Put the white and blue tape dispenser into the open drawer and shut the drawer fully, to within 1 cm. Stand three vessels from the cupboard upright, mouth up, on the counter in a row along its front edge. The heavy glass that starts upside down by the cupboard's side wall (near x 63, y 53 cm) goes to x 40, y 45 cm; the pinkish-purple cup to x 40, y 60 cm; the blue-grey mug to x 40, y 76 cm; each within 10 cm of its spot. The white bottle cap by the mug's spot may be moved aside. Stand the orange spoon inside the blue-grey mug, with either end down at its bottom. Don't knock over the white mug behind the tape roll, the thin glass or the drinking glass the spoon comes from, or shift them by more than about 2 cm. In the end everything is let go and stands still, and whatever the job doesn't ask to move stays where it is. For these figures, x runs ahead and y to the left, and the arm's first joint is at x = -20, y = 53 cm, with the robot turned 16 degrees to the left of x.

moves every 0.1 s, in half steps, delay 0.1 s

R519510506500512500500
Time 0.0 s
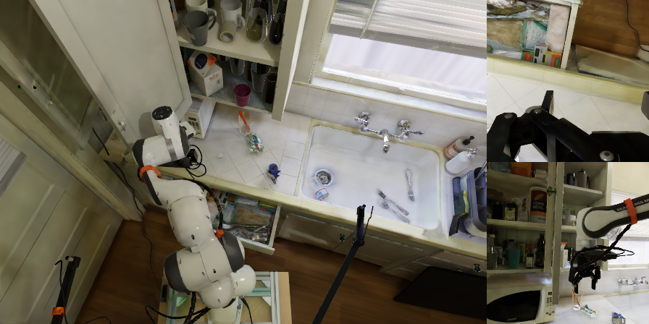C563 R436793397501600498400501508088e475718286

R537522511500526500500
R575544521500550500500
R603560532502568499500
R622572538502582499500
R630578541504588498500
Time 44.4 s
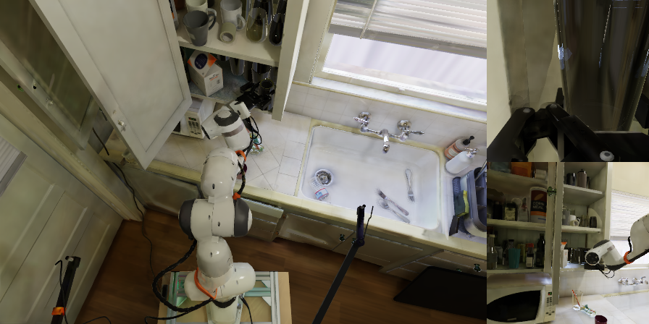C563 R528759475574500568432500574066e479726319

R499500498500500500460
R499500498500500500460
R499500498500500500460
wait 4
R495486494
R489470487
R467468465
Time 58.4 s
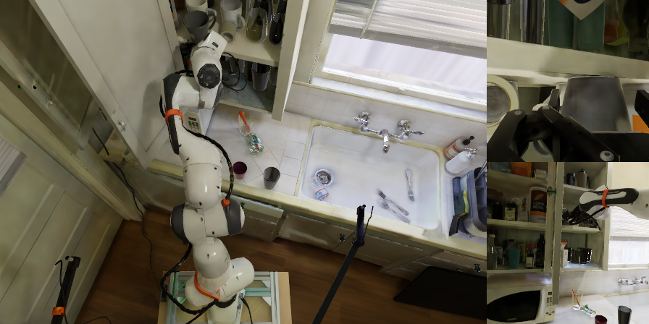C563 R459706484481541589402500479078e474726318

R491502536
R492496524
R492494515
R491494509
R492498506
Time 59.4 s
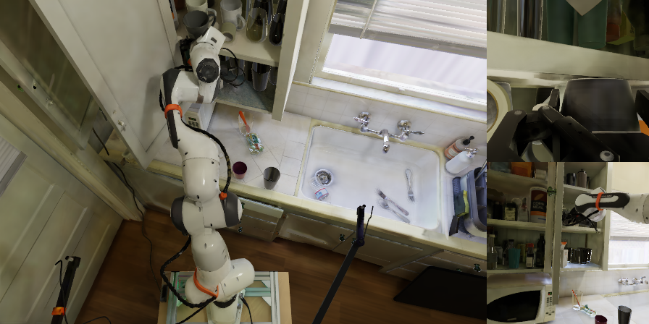C563 R457707490480541589402500478078e472730325

hold
hold
hold
hold
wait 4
R501502497500498500460
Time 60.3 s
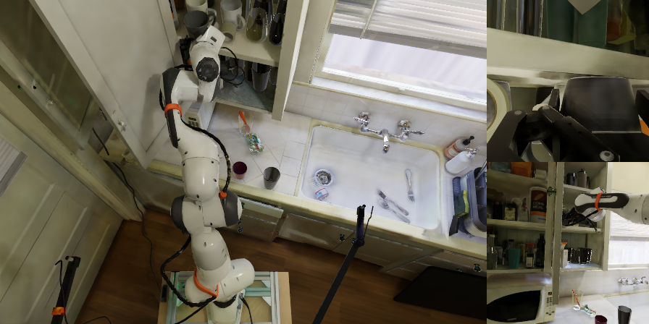C563 R457706490480541589402500478078e472731326

R501502497500498500460
R501502497500500500460
R500502496500500500460
R500502496500500500460
R500502496500500500460
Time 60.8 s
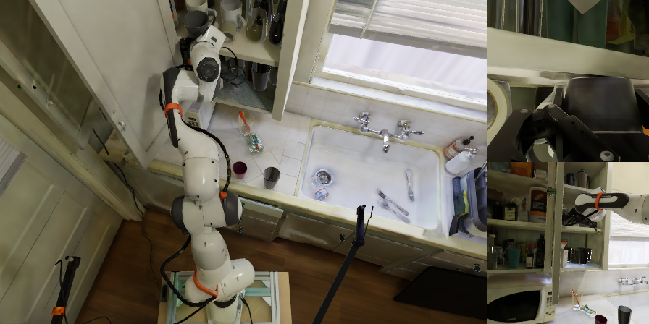C563 R457706490480541589402500478071e472731326

hold
hold
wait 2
R501486493
R502470490
R510466457
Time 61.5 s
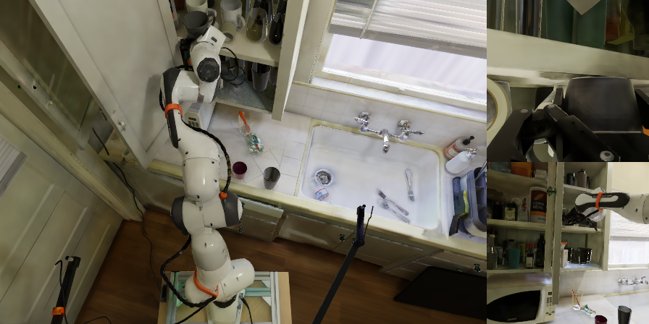C563 R457706490480541589403500478071e472730324

R518464424
R525468389
R527470366
R531488355503506501490
R532508353502514504490
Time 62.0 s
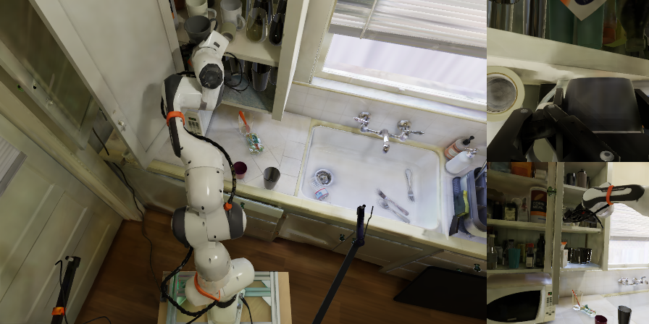C563 R462703475480542588403502478071e477723310

R533546368502528504490
R532576384504540504490
R531596404506548504490
R532604421507552505490
R536610433509554504490
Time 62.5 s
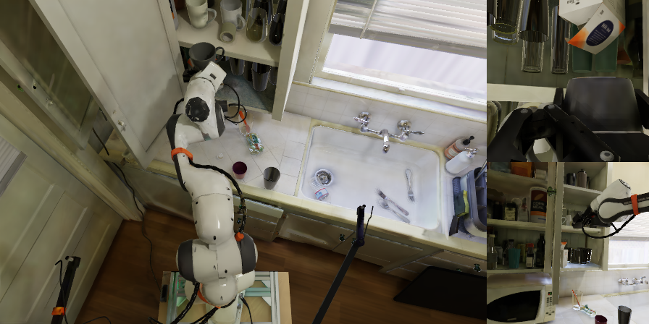C563 R466719455502545589400503501071e481718287

R542610441510556506490
R541620448512554505490
R539630456512552505490
R533638468512546505490
R530642479511540504490
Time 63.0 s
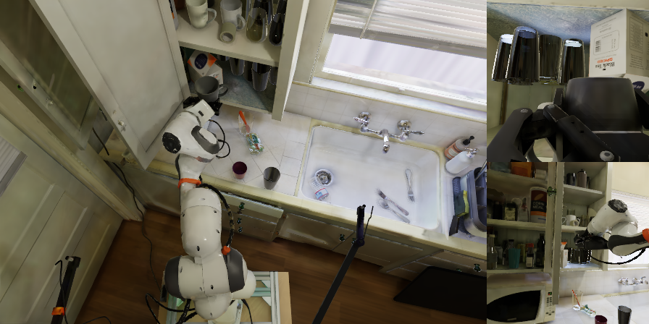C563 R468746445527544585404504529071e475718278

R523638488511534504490
R520636499512532505490
R512636507512530505490
R508638516512528505490
R502640517512528505490
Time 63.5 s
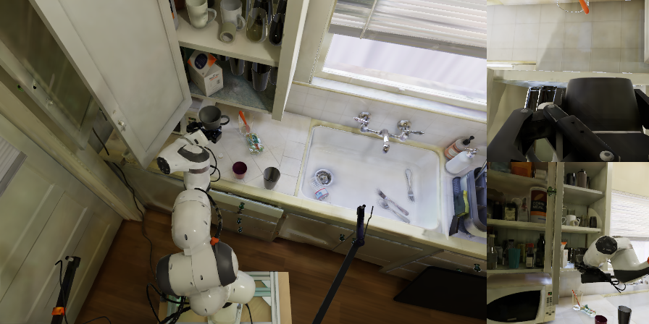C563 R469785438545544578412505547071e470718284

R496640520514528506490
R491642518514528506490
R484644517514528506490
R478648515512528505490
R474652515512528505490
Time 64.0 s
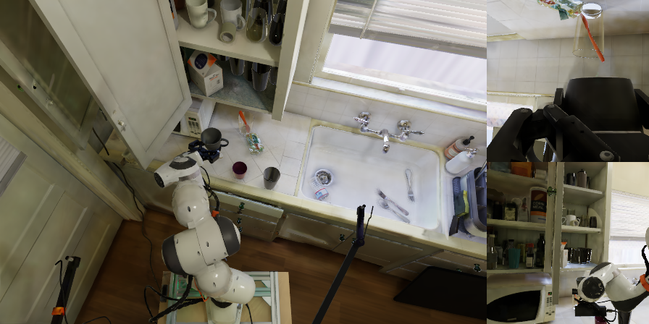C563 R467815433556543571420506560071e472720299

R473652518513526505490
R474650524514524506490
R480642537514518506490
R486634545512514505490
R494624550512512505490
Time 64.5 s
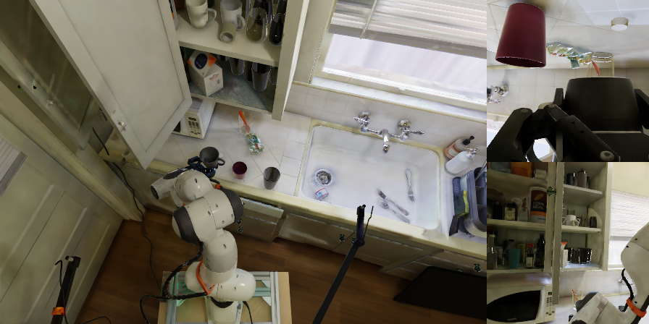C563 R463849427564543564428505569071e474731325

R500618554513510503490
R502596553513508503490
R503578550512506501490
R502554548513506500490
R503534547513506500490
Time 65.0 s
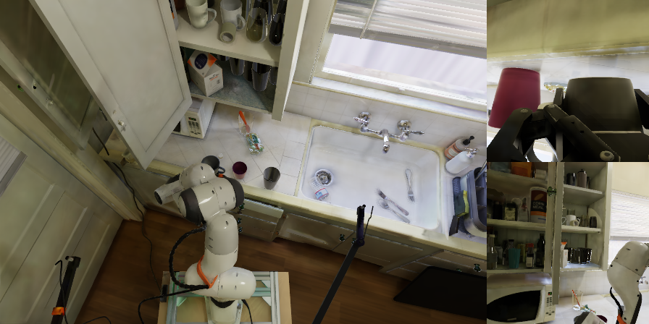C563 R462868427564545562429505570071e475742340

R503514546515506499490
R503504543514506502490
R503504538512504501490
R505504538512504501490
R506504535512504501490
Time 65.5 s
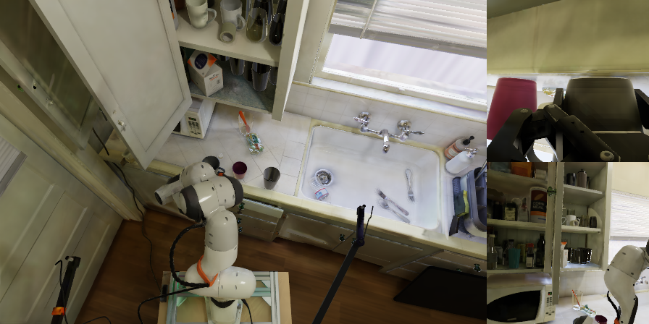C563 R462870429565543562430504571071e474745343

R506504535512504501490
R504504531510504502490
R503504523505504502490
R502504513
R499502503
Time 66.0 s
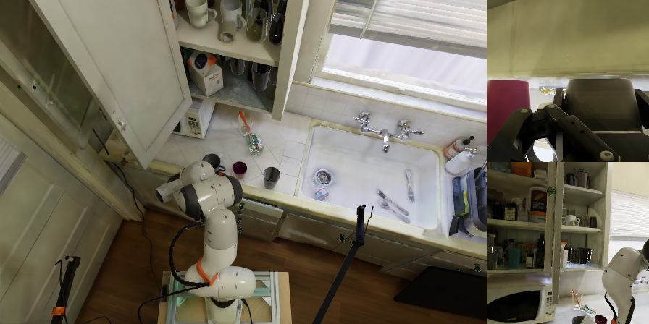C563 R463871434566541563431500572071e473747345

hold
R500502496
R499502494
R499502494
R499502494
R499502494
R499502494
R499502494
R500502496
R499502494498498501518
R499502494498498501518
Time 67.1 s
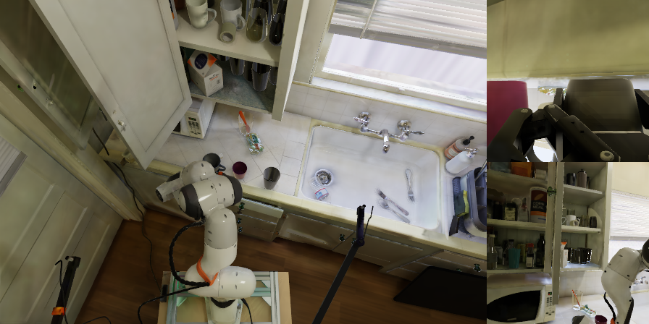C563 R463871434566540563431500573070e473748345

R499502494498498501518
R500500496500500500513
R485488487
R471480477
R454470456
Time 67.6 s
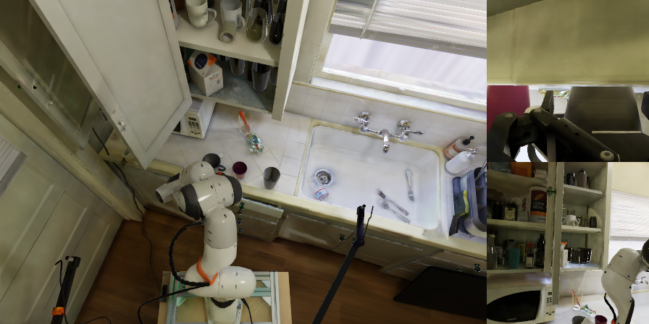C563 R462872432566541563430501572088e473747345

R444460441
R455436431495504489500
R466420427487504482500
R506388428463504458500
R541364430444504441500
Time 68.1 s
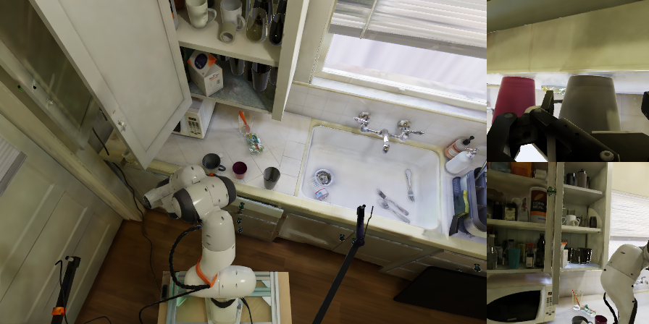C563 R451865420568543560431510572088e468743339

R565348437430504427500
R571344440422502423500
R565358461421490421460
R557374480420480424460
R549402514422464427460
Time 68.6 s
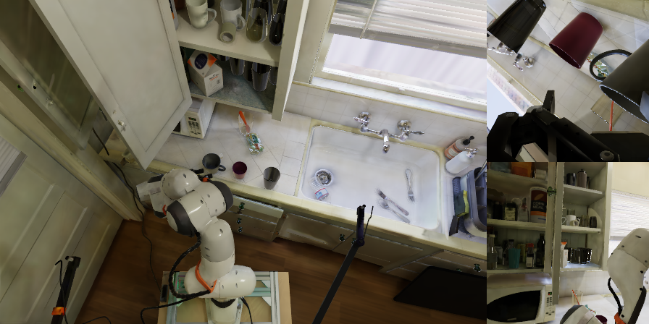C563 R460843413583532545446564554081e467734330

R545420536422454432460
R542430562425442434467
R542440575425436439477
R541442582426434441486
R538442582426432441495
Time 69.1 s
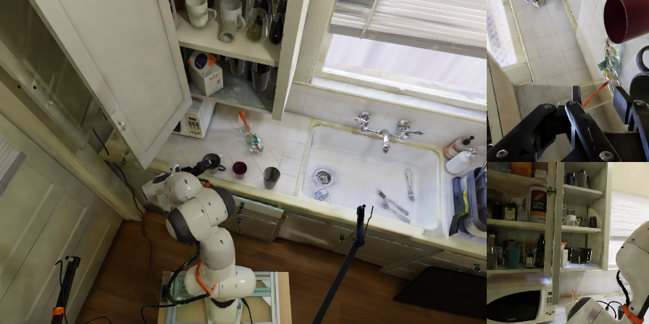C563 R467831424576525561474596493034e470728321

R536440581426432441500
R532438578428432440500
R532440578428432440500
R531442576428432440500
R533454584432434435500
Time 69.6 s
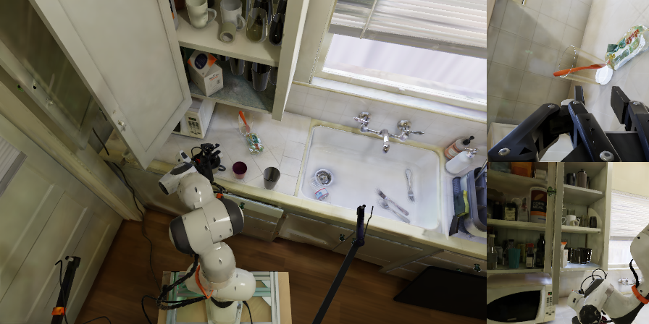C563 R472824439555536575521581446034e475723312

R534464595437434431500
R538490604444438423500
R540514612450440418500
R543540622456440412500
R545558627460442410500
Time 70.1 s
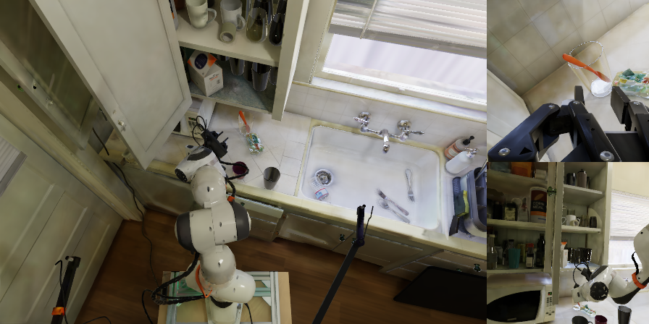C563 R479821453544540580574534442034e480725315

R547566631463442411500
R548568633464444410500
R544560625469448419500
R539550615472454427500
R526536592481464444500
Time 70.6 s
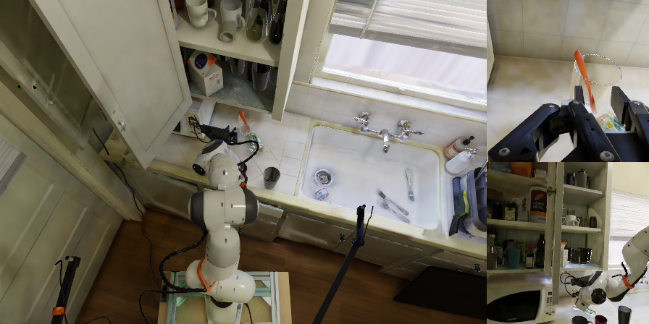C563 R487831470537537585593481468034e485733330

R517522574488474462500
R506510553493482477500
R501500538498490487500
R498496528501494493500
R500494522500496496500
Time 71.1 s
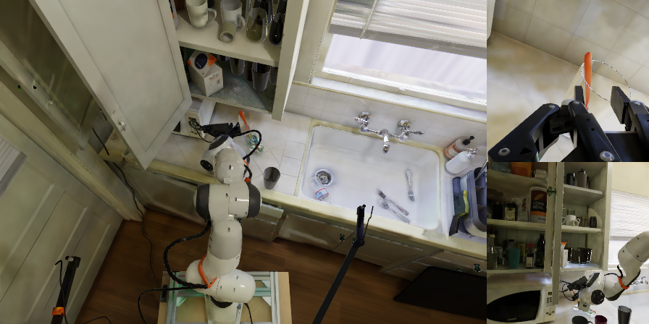C563 R490836478534537587590460482034e488739337

R501496520
R505496520
R504498518
R504500512
R501502506
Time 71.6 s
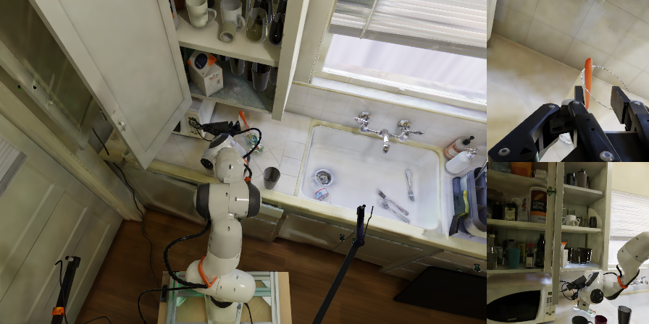C563 R490835480533536587590459483034e488740338

hold
hold
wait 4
R506500517
R509502536
R515508557
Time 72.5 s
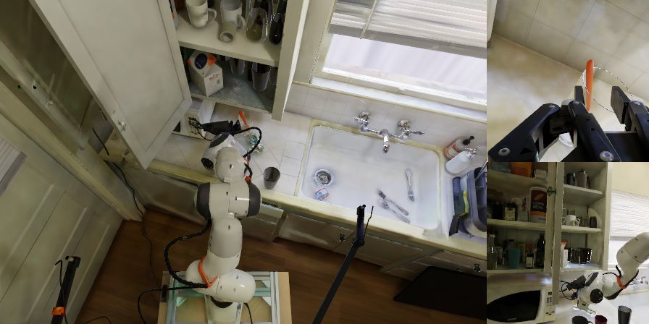C563 R491835482533536587589459483034e488742340

R519514573
R519522575
R518524572
R518524567
R519524564
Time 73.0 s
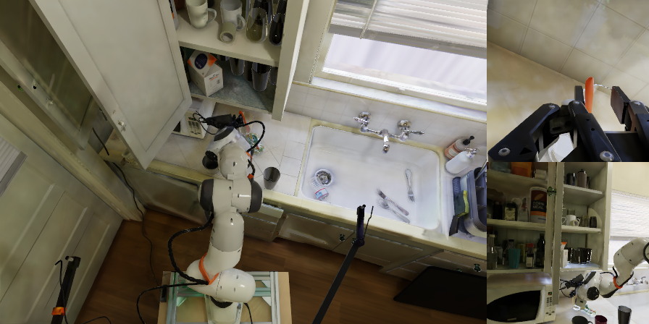C563 R494836493532535588589458484034e490749346

R517520556
R514518551
R508514534
R504510522
R502506513
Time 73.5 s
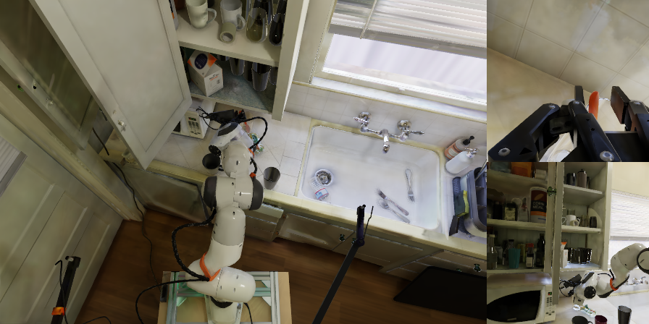C563 R496838500532535588589457484034e491755350

R501504506
R502502504
R504504503
R504504503
R503504501
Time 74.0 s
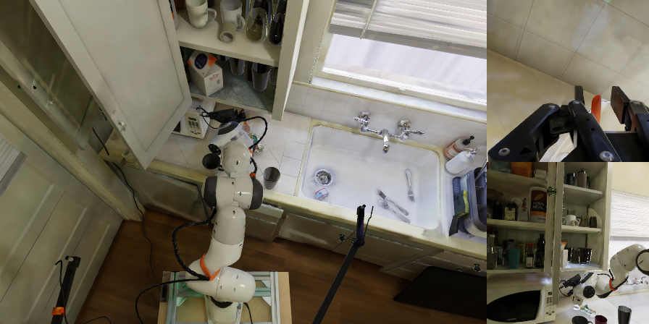C563 R496839501533536588589458484034e491757351

R503504501501500502466
R501502502501500502466
R500500500501500502468
R500498500501500502478
R500498500500500500487
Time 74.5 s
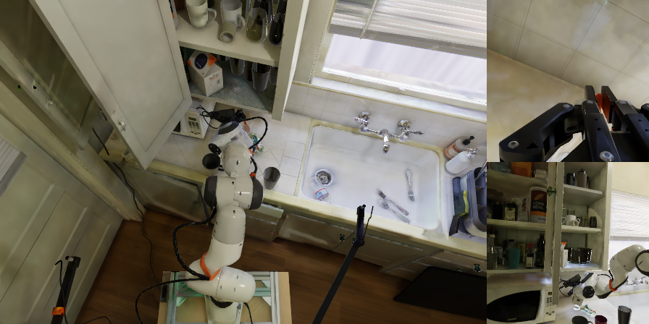C563 R497839501533536587590459483007e491757351

R499500498500500500493
R499500498500500500493
R502486490513504503493
R504472480523508506493
R505456469538514508493
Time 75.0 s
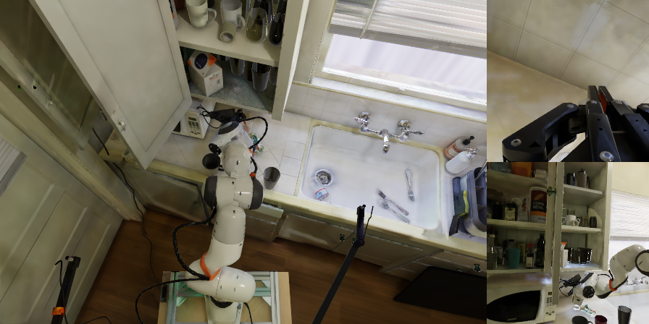C563 R497839502533534588590461481007e491757351

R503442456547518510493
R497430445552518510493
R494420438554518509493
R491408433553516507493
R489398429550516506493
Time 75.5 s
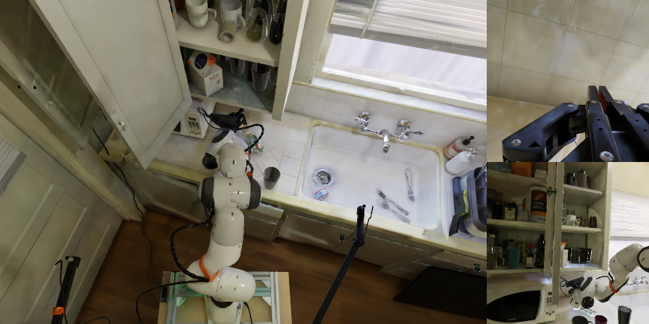C563 R499832498543513589589474461007e489753349

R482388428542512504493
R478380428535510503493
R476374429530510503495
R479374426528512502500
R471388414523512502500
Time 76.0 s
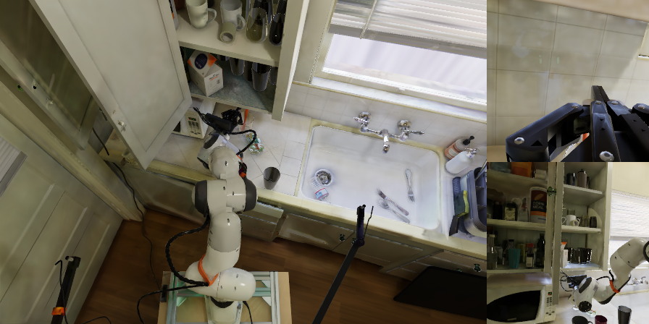C563 R496813490551494586585488449000e484745343

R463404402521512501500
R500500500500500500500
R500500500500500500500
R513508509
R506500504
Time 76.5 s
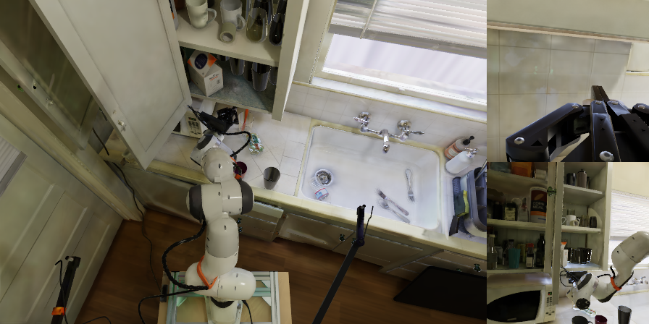C563 R494807486553492584584491446000e482740338

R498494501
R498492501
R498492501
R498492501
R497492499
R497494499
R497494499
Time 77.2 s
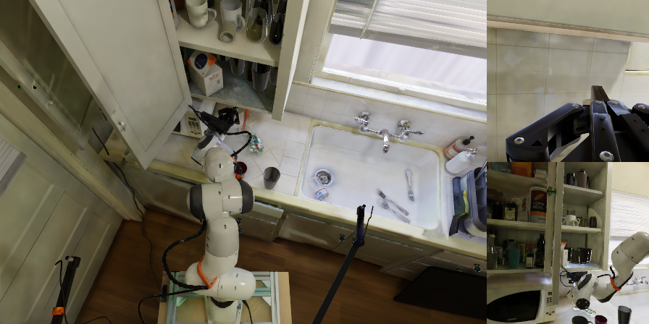C563 R494806487553492584584492446000e482741339

R497496499
R496514497498500501534
R498534496493502504534
R500570496485506510532
R502600495477508516523
R504614503465512524514
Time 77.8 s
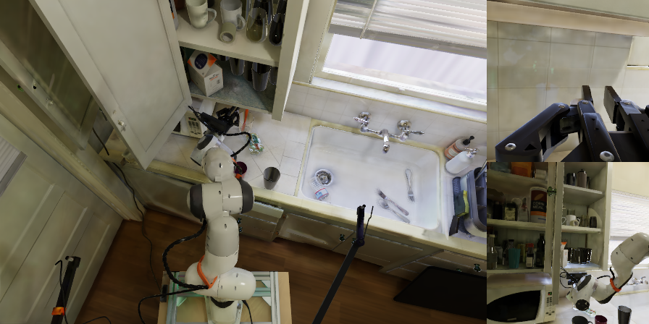C563 R493813486554496584584492446029e483742340

R505610511457514530505
R506592521455516531500
R507576528456516533500
R504560527464512527500
R501548524471508523500
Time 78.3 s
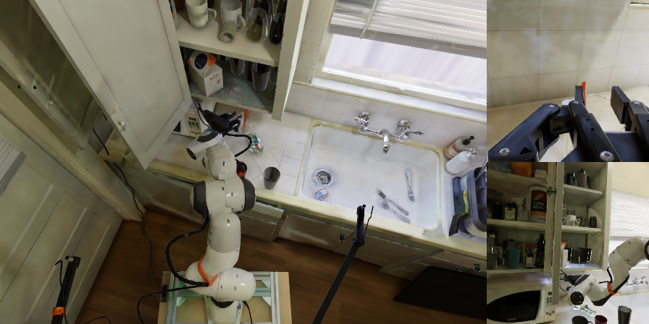C563 R495828487560527576580491440034e484746344

R497536517481504516500
R496528511487502511500
R496520506492500506500
R496518504494500505500
R496514502494500505500
